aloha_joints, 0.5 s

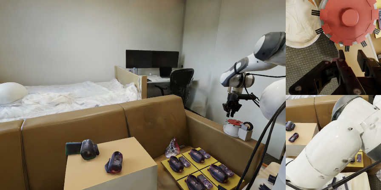R joints -64 55 15 -74 -14 123 -18, 445 -574 352, -2 7 -100, 45 89 6, 25. Camera 1 467 776, 81 -52 -28, -54 -84 0
[-1.111, 0.959, 0.267, -1.294, -0.248, 2.146, -0.323, 0.30]

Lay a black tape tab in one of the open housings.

[-1.109, 0.980, 0.258, -1.314, -0.257, 2.211, -0.318, 0.29]
